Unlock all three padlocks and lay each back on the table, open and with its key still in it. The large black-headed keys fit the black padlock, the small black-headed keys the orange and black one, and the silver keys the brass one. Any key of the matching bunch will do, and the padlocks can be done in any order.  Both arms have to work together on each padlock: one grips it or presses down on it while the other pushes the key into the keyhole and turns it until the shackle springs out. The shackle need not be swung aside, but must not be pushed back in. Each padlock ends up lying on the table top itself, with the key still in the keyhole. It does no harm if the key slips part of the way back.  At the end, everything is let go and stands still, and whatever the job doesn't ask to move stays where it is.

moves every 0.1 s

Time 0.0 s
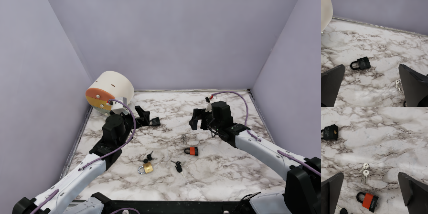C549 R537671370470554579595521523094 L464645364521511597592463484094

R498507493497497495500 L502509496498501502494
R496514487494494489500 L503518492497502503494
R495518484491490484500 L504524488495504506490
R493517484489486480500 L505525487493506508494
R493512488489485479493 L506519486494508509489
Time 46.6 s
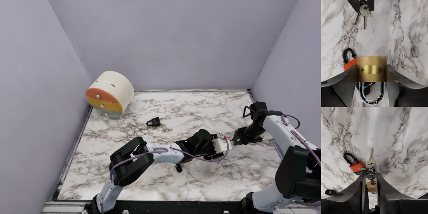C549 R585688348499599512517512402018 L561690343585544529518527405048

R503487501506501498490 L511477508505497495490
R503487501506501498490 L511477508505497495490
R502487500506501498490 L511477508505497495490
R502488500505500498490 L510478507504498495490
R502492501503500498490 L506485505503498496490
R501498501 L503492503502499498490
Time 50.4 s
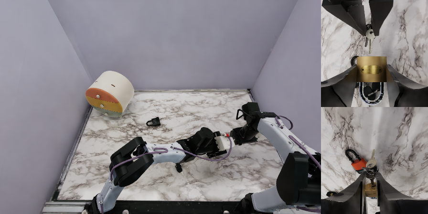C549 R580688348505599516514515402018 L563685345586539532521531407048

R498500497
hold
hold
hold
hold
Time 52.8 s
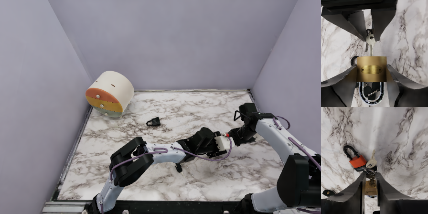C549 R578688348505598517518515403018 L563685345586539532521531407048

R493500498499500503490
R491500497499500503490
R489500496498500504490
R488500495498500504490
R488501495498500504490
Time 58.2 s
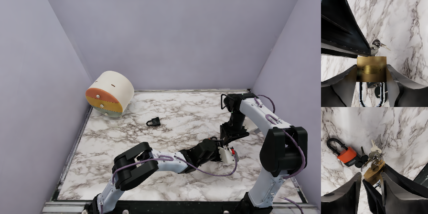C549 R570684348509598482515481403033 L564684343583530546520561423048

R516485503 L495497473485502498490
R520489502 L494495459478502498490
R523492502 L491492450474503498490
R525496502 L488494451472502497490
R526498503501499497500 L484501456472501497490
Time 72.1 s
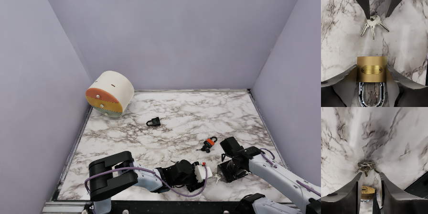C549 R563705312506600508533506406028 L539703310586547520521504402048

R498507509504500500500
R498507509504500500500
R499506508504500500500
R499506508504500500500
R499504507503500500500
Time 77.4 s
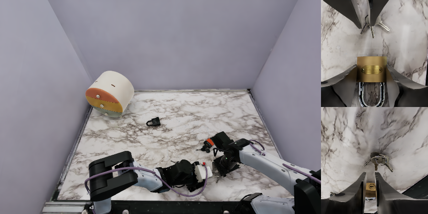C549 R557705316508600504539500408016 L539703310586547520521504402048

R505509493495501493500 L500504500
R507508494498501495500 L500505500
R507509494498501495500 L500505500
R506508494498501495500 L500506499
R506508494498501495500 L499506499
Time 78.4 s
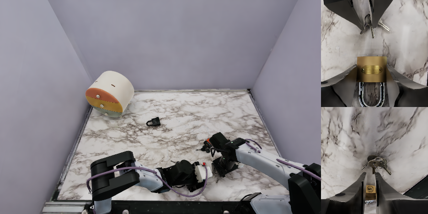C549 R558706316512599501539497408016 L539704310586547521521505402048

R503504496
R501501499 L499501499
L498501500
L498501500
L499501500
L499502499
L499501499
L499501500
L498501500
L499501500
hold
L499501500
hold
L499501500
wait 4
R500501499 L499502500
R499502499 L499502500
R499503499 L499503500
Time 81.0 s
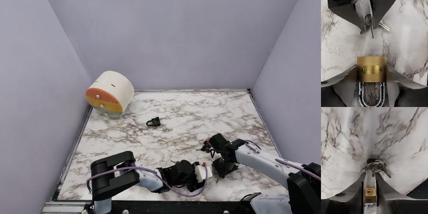C549 R558708315513599502538497408016 L539704310586547521521505402048

R501505495 L499503500
R501505495
R501504496 L499502500
R501502498 L499502500
L499502499
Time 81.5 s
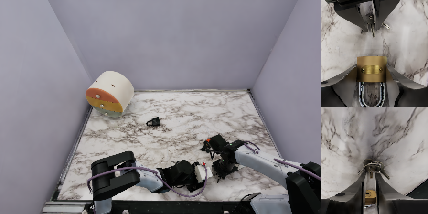C549 R559709314514599501538496408016 L539704310586546521521505402048

hold
L499502499
L499502500
L499502500
L499502500
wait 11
R500501500
hold
R500502500500499500494
R500502500500499500494
hold
hold
hold
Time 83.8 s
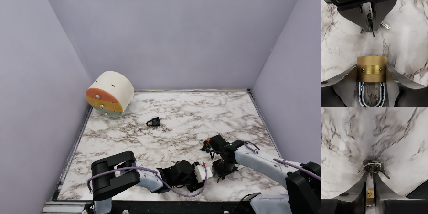C549 R559709314514599501538496408009 L539704310586546521521505402048

hold
hold
hold
hold
hold
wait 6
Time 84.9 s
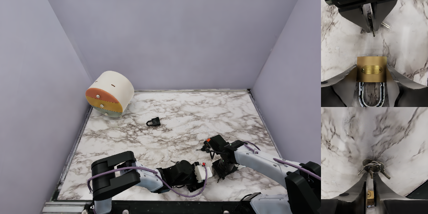C549 R559709314514599501539496408009 L539704310586546521521505402048

R500500500500501500495
R501500499500501500495
R500500499500501500495
R500500499500500500495
R500500499500500500495
R501500500500501500504
hold
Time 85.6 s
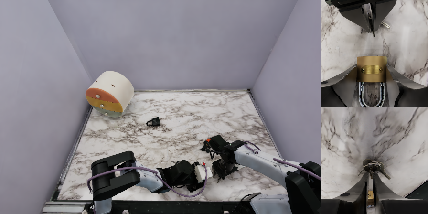C549 R559709314514599501539496408008 L539704310586546521521505402048

hold
hold
R500498499500500500490
R500497499
R498497499499504503493
R496496499499508506493
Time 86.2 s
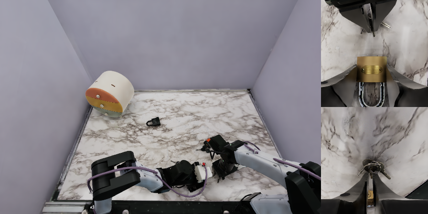C549 R559709314513599501538496408008 L539704310586546521521505402048

R492495498499512509493
R489495497499514511493
R489495498499511509493
R489495499499511510493
R488496500499512510493
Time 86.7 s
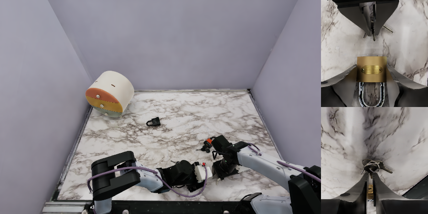C549 R556709313504600497526497403008 L539704310586546521521505402048

R489496500500511509493
R489496501501510509493
R489495503501509508493
R492496504501507507493
R493496505501505505493
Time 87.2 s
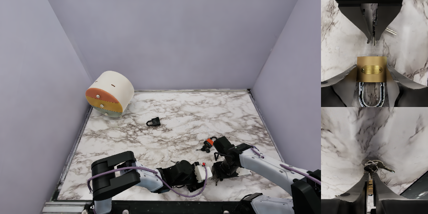C549 R554709312497600496517497401008 L539704310586546521521505402048

R495496504502503503493
R495496504502502502493
R496496504502501502493
R497497504
R497497504
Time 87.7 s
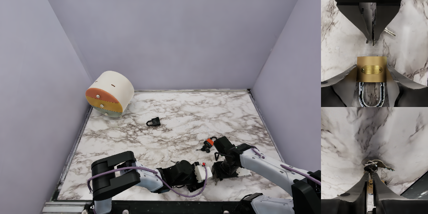C549 R554708312495600496514497401008 L539704310586546521521505402048

R498497504
R498498503
R499498502
R499498502
R499499502
R499499502
R499499502
R500499502
R500499502
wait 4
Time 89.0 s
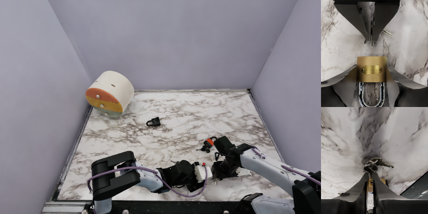C549 R554708312494600497514498401008 L539704310586546521521505402048

hold
hold
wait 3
R497501498501499499493
R495501497
R493501497502499498493
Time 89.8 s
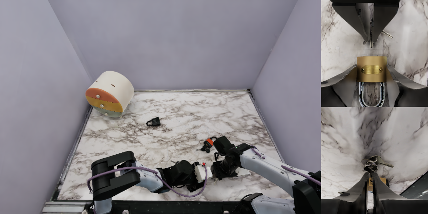C549 R553708312494600498514498401008 L539704310586546521521505402048

R493501497
R494501498
R496501499
R497502500
hold
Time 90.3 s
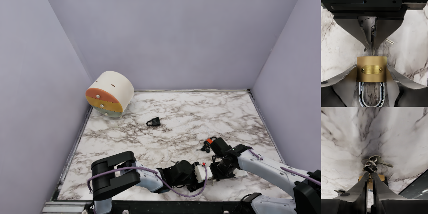C549 R550708311494600498515499401008 L539704310586546521521505402048

hold
R502502501
R502502500
R502501500
hold
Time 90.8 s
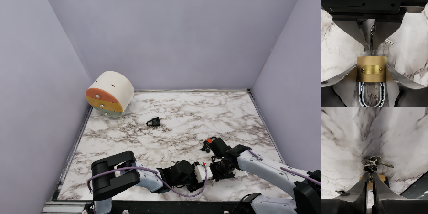C549 R550708312495600499515500401008 L539704310586546521521505402048

hold
hold
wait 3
R498500499
R497500499
R495500499
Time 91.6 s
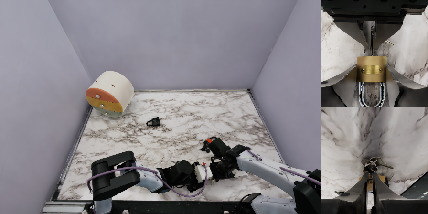C549 R550708311496600499515500401008 L539704310586546521521505402048

R495500500
R495499501
R495499501
R494499500
R500500500500500500493
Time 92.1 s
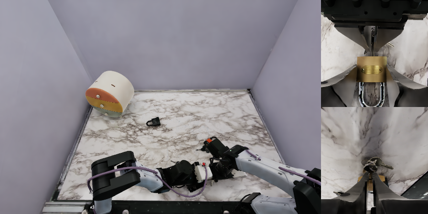C549 R549708311498600500515500401008 L539704310586546521521505402048

hold
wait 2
R502500502499502501493
R504500504499503501493
R504500504499504502493
R503499503499503503493
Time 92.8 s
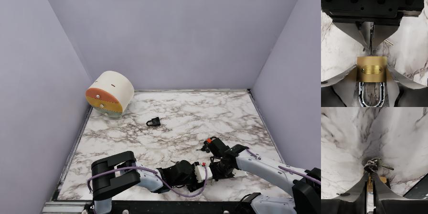C549 R550708312498600499512500401008 L539704310586546521521505402048

R500498501499501503493
R497499498499499503493
R496499497499498502493
R496499497499498502493
R497499498
R497499498
R498499498
R498499498
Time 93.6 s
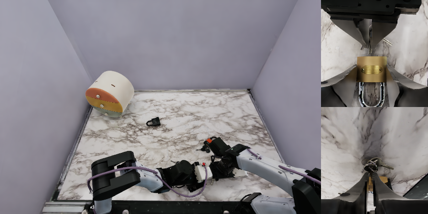C549 R550708312497600499511499401008 L539704310586546521521505402048

R498499498
R498499499
hold
hold
hold
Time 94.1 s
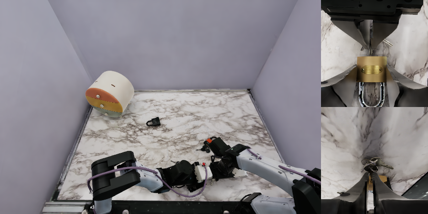C549 R550708312496600498512499401008 L539704310586546521521505402048

hold
R499499500
R498499499
R497499499500500501493
R496499499
R496499500
R495499499500502501493
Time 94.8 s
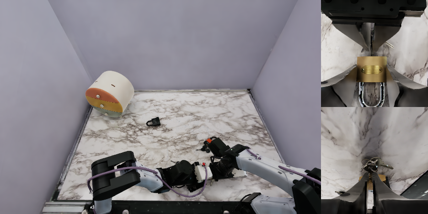C549 R549708311495600498514498401008 L539704310586546521521505402048

R495499499
R495499500500503501493
R494499499500503501493
R495499499500503502493
R495499499
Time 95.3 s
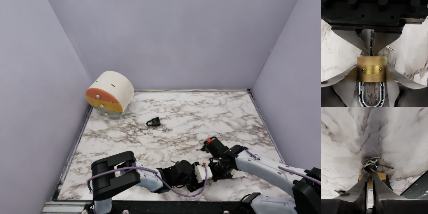C549 R548708311495600499513499401008 L539704310586546521521505402048

R497499500
R497499499
R498499499
R498499499
R498499498
R498499498
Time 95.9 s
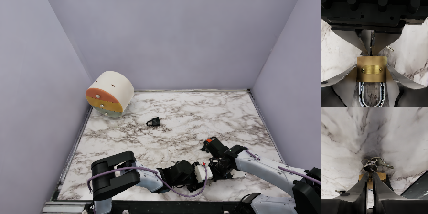C549 R548708311495600498511499401008 L539704310586546521521505402048

R500500500500500500493
hold
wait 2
R500500500500500500514
hold
hold
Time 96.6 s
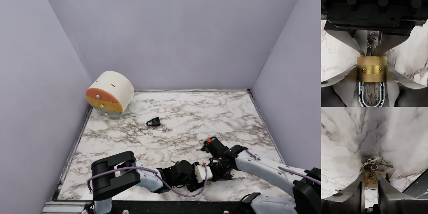C549 R547708311494600498511498401020 L539704310586546521521505402048

R502501501501500499491
R502501501500500499490
R502501501500500499493
R502501501
R502501501
R502501501
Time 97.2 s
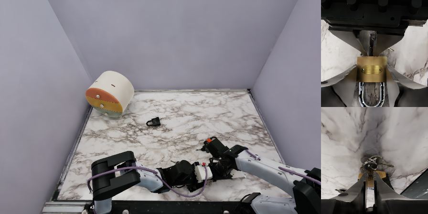C549 R547708311494600498511499401011 L539704310586546521521505402048

R502499501500500499511
R502498500500500499511
R502496501500500499519
R502493502501500500512
R504493502501498500508
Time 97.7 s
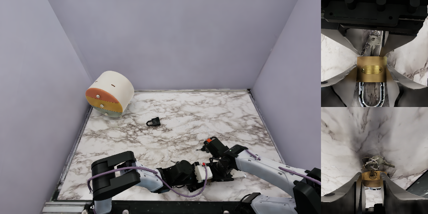C549 R547707312494600499511500401033 L539704310586546521521505402048

R506494501501495499500
R509495501501493499500
R511496500501493498500
R512496501501493498500
R512497500501492498500
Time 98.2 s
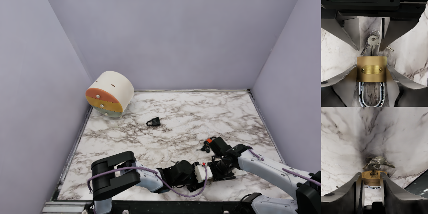C549 R549706312493600501517502402033 L539704310586546521521505402048

R513499500501492497500
R511499500500493497500
R509499499500495497500
R507499498500497498500
R506499498
